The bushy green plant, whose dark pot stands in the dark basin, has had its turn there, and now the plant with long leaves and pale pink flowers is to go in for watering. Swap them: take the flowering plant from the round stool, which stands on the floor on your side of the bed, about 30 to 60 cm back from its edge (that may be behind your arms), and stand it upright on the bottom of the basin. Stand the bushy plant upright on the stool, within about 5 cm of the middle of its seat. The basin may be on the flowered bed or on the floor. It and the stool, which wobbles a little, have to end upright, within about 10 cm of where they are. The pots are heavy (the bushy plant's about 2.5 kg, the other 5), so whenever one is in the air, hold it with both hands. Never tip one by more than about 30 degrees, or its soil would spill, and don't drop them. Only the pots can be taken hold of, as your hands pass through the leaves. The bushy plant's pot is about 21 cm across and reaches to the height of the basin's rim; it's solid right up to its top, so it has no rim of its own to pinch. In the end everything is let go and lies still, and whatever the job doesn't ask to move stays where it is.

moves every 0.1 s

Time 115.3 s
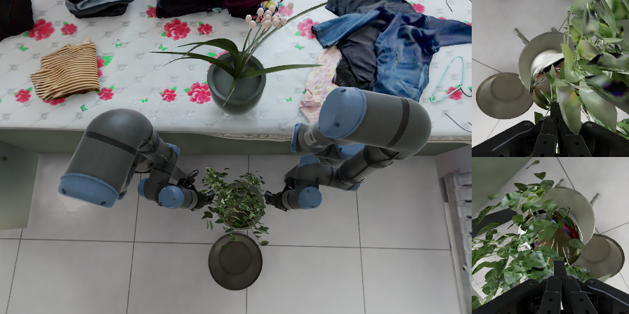C576 R537793271464593502579531447000 L472792271536593501579469552001

R498483501500498500500 L501483502
R498484502 L500484502501501499500
R498484500501498501500 L500484502
R498483501 L501484502500502499500
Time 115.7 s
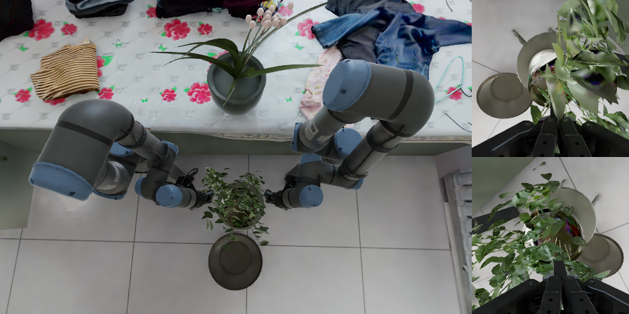C576 R536787272464593502580532449000 L472787272537593502580468551001

R498483500 L500483502
R498482500500498500500 L500483502501502499500
R498483500 L500482502
R498482501500498501500 L501483502501502499500
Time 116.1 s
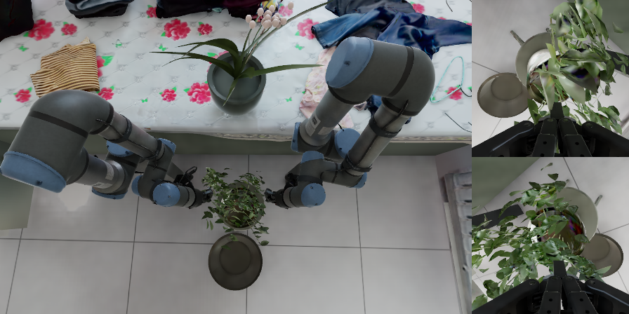C576 R536781273463593502581533451000 L472781273537593502581467549001

R498482501500499501500 L501482502
R498483501 L501484501500502499500
R498483500501498500500 L501483502
R499484501 L501484502501502499500
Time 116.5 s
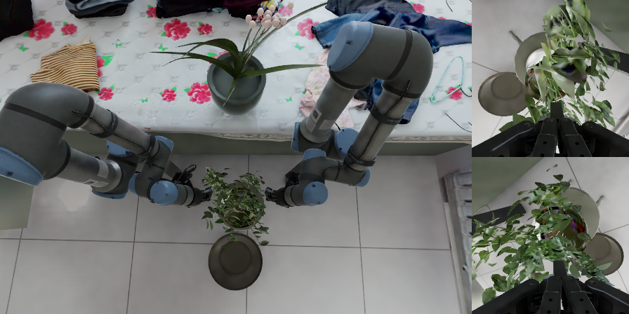C576 R535776273462593502581534453000 L472775273538592502581466547001

R498482501501498501500 L501482502
R498482502 L501483502501502499500
R498482501500498501500 L501482502
R498482501 L501482502501502499500
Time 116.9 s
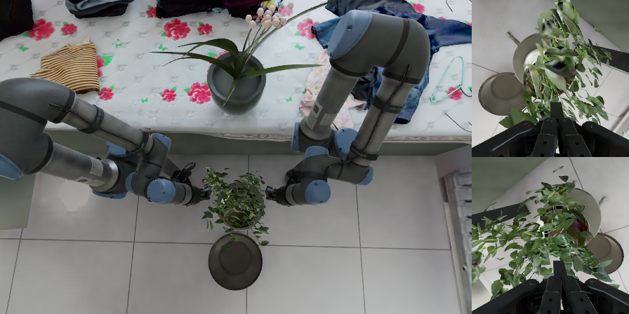C576 R535770274462592502582535455000 L472770274539592502582465545001

R498482501500498501500 L501482502
R498483501 L501484502501502499500
R498484502501498501500 L501484503
R498484502 L501483503500502499500
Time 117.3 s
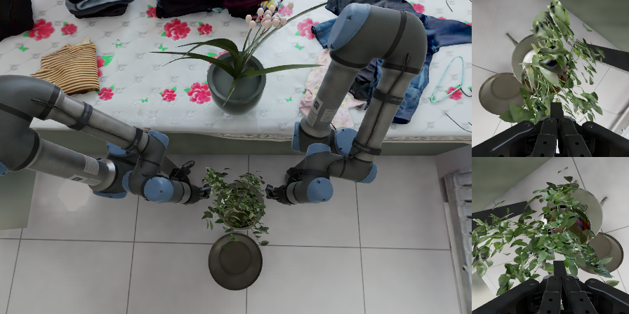C576 R534764275461592502582536457000 L472764275539592502583464543001

R498482503 L501482504
R499482503500499501500 L501483504501502499500
R499482504 L501483504
R498482504501498501500 L501483504501502499500
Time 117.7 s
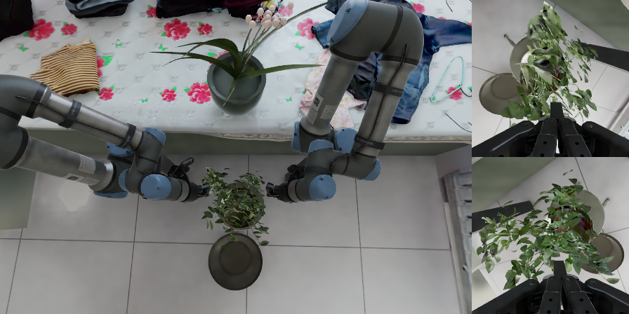C576 R534759277460592503583537458000 L471758277540592502583463541001

R498482503 L501482505
R498484503501498501500 L501484504500502499500
R499484504 L501484505
R499484506500498501500 L500485506501502499500
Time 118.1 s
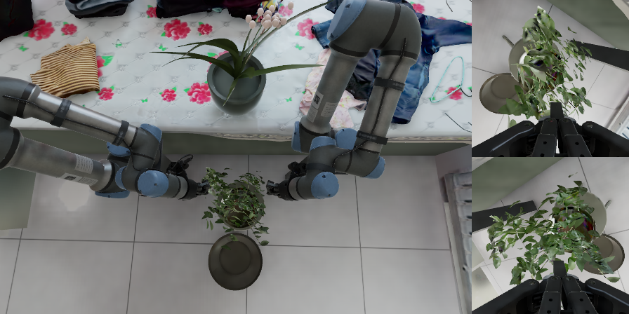C576 R533753278459591503583538460000 L471753278541591502584462539001

R499483507 L501483507
R498483507500498501500 L500484507501502499500
R498483507 L501483508
R499483507501498501500 L500484508500502499500
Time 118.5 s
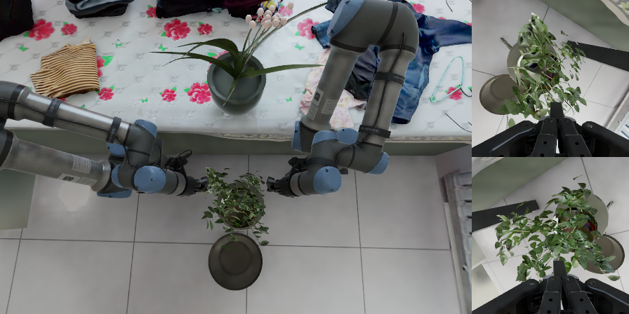C576 R533748281458591502584539462000 L471747281541591502584461537001

R499484507 L501483508
R499485506501498501500 L501485506501502499500
R499486507500498500540 L501486507501501499540
R499486509500498501540 L501487509501502499540
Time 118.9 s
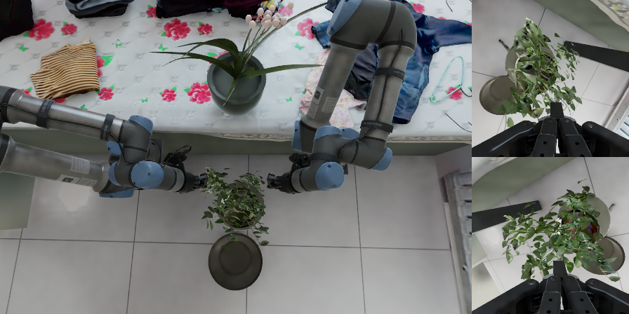C576 R532743284458591503584540464007 L471743284542591502584460536007

R499485510500499500540 L501486511500501499540
R500485510500499501537 L501486511501502499538
R500485511501498501524 L500486511501501499525
R500486511500498501511 L500486511501502499513
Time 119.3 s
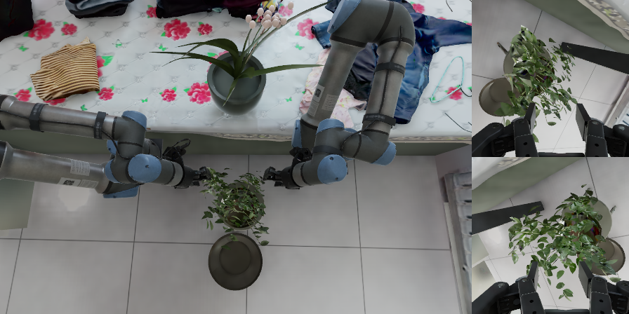C576 R532738288457590503585541466050 L471738288543590503585459534050

R499485511 L501485511
R499487509500499500500 L501487510500502499500
R500488510 L501488511
R500489512501498501500 L500489512501502499500
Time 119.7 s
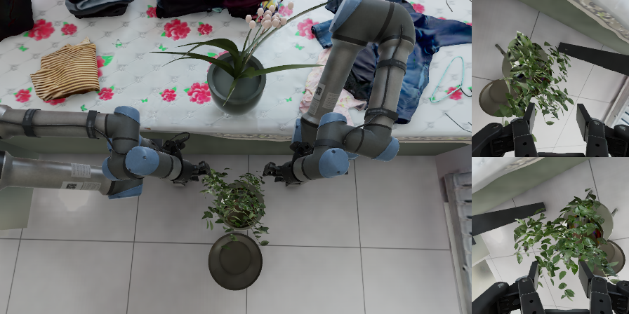C576 R532734291457590503585542468050 L471734292543590502585458532051

R501488514 L501489514
R500489514501498501500 L501489514501502499500
R500489513 L501489514
R500489514500498501500 L500489513501502498500
